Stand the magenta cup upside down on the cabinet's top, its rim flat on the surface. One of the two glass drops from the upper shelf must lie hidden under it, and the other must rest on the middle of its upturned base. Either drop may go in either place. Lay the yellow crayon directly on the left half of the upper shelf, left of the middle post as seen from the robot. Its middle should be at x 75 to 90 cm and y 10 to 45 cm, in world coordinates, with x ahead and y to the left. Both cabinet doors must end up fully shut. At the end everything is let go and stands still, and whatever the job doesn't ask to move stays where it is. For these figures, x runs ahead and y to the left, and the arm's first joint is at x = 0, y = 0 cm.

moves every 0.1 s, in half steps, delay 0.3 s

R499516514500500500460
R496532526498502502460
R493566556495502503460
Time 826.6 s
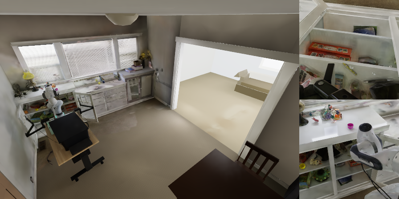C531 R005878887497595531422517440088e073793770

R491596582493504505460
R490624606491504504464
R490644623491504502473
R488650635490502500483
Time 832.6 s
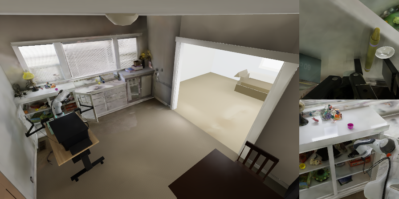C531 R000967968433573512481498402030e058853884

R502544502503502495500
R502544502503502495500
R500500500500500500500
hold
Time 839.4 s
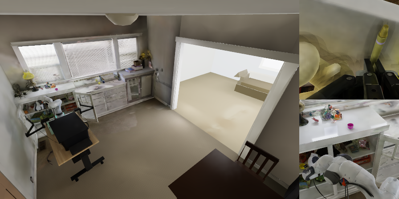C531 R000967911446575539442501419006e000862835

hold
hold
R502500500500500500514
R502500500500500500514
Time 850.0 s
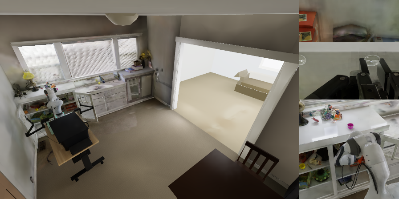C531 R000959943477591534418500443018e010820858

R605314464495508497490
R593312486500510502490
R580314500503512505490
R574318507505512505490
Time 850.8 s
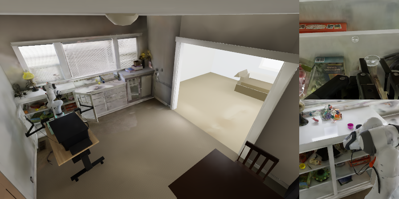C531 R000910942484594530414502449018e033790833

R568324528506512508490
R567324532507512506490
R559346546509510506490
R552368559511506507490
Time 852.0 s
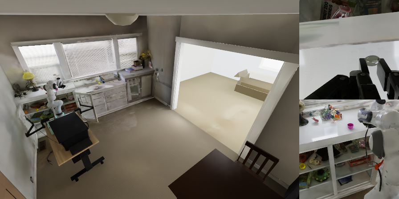C531 R003864970477587544411500453018e043786827

R492514535507498504490
R493508523507498506490
R494500517507498506490
R495498513507500506490
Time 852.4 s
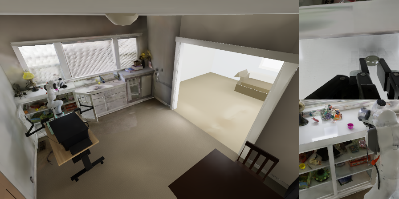C531 R002870978476586545412501452018e039790835

R497500512505500505490
R496502509505500505490
R496502509505500505490
R496502509505500505490
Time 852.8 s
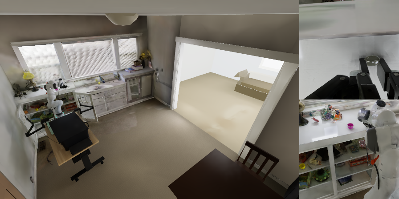C531 R002870979475586546413501451018e038790836

R496502509505500505490
R498502508505500505490
R498502508505500505490
R499502506
R500502502502500500514
R500502498500500500513
R500502498500500500513
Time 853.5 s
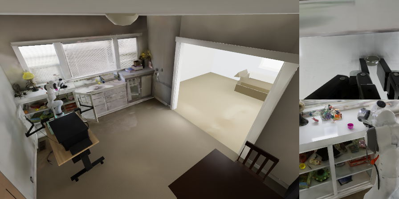C531 R002870980474584547413500451018e038790837

R500502498500500500506
hold
hold
hold
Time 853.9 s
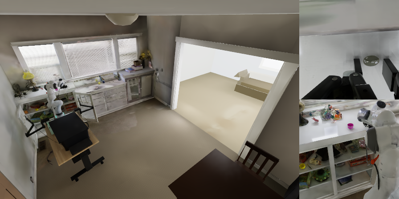C531 R001871980474584547413500451031e038790837

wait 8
R503500497
R503500497
R503500497
R503500497
R504482491
R507462485
R505448477494506507500
R503436470490512516500
R493442459480528532500
R484452451472542549500
R476462443465556564540
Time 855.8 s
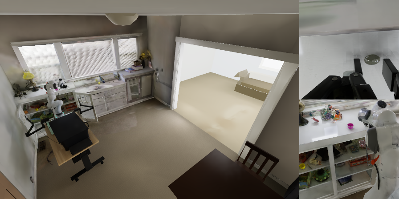C531 R002868979473584547412498453031e039790835

R469468438458566575540
R466468435453570580540
R464466432453570582540
R464466434450570583537
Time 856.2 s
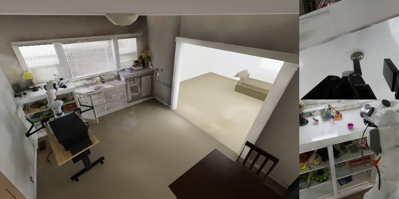C531 R000864973461581544408468477042e042788831

R461464438448568585528
R456466443444566586519
R452468450442562585510
R446470459437558586500
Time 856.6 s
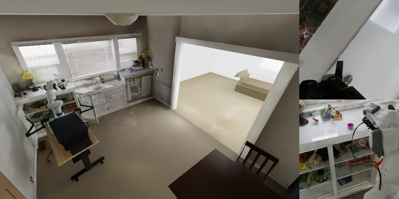C531 R000864966445571543429433520078e044786826

R444472467437554586500
R440472474435552588500
R439472478434550590500
R438470482434548590500
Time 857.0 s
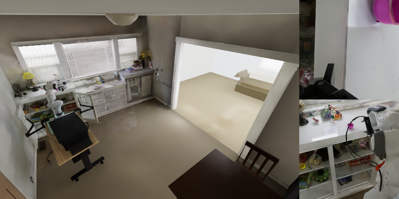C531 R000864960432558545473423558088e046785822

R438470484434546592500
R440468486437544588500
R441468489440542585500
R445468491446536574500
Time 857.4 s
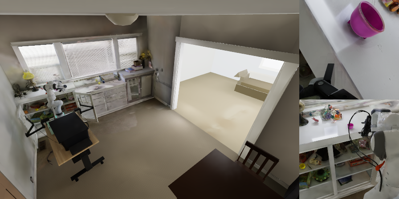C531 R000864957423541549522444580088e046785822

R448466492454530565500
R458464495465520554500
R466462498474514543500
R473460502485508529500
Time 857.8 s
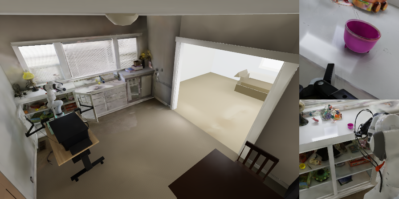C531 R000866955423528558554480582088e045785822

R477458503493502523500
R479458503496498516500
R479458503499498514500
R479458503499498514500
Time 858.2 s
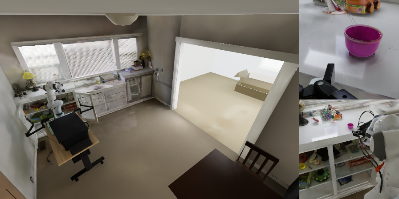C531 R000866955424524561562496578088e044785822

R479458503499496512500
R481462504500496510500
R488472506501498506500
R495486505
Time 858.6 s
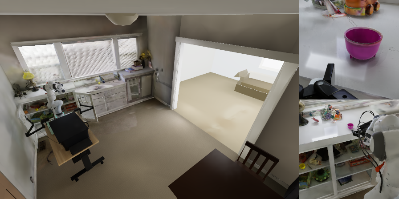C531 R000864954424522561562499579088e045784821

R499496504
R501504504
R502506502
R500506502
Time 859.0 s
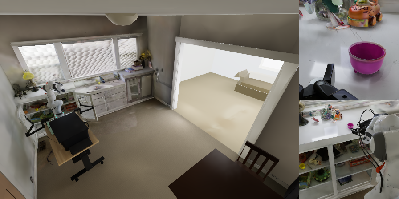C531 R000860955423519560561500579088e045784820

R500506502
R498506502
R498506502
R488514509503500503500
R477524519507500506500
R461534534510500510500
R452540549513502513500
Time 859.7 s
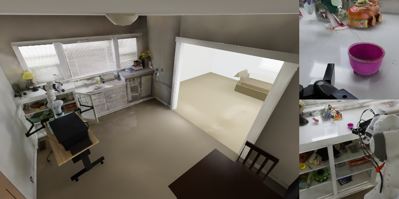C531 R000860955422519560561501579088e044785822

R449538554512504511500
R450534556510504509500
R455522551507506504500
R463510545506506501500
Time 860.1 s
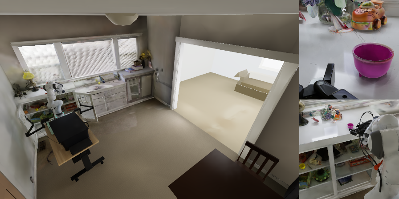C531 R000865958420512559560502580088e041787827

R476502532504506501500
R487498522504504501500
R496498516504506501500
R500500510502506500500
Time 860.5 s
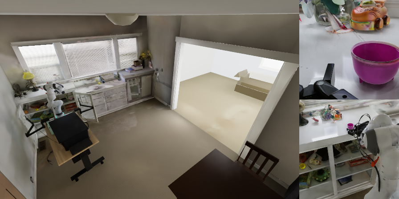C531 R000868963420510559560501580088e036789834

R502500509502506500500
R502500509
R501500506502504498460
R501502504502504498460
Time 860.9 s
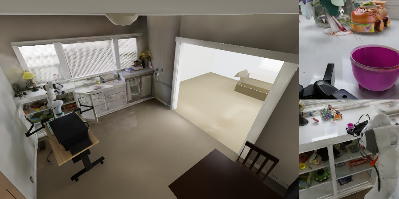C531 R000868964420509560560501580088e035790835

R503502505500502498460
R505502503500502498460
R505500503500500498460
R504500501500500500460
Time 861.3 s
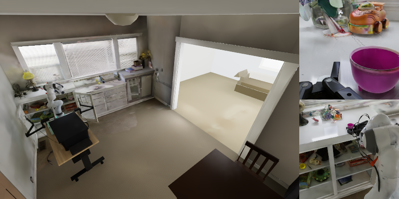C531 R000868965421508561561500579067e035790835

R500500500500500500460
R498500498500500500460
R498500498500500500460
hold
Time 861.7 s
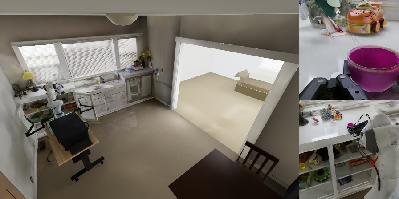C531 R000868965422509561562500579054e035790835

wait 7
R503480497512498491490
R505460495524498483490
R515434495549496464490
R526414494569496450490
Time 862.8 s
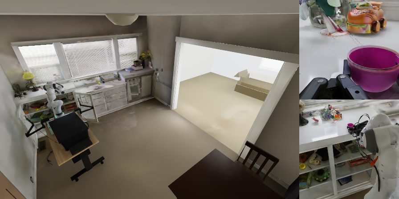C531 R000868965422509561562498579054e036790835

R545420500585496433490
R561436504596496421490
R570454508602496414490
R573466511602496411490
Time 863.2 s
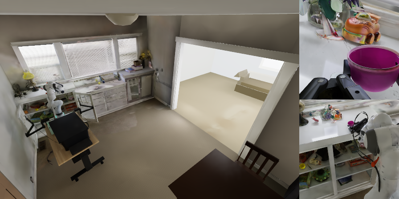C531 R000859966423507564557463573054e037789832

R573474511603496409490
R572478510603496409490
R570482510603496407490
R568484509603496407490
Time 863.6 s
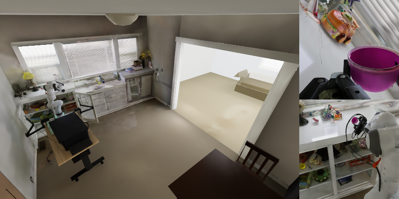C531 R000853970427506568529413539054e040787829

R563490512604496405490
R560494514602496404490
R558500515602496404490
R555506519600498404490
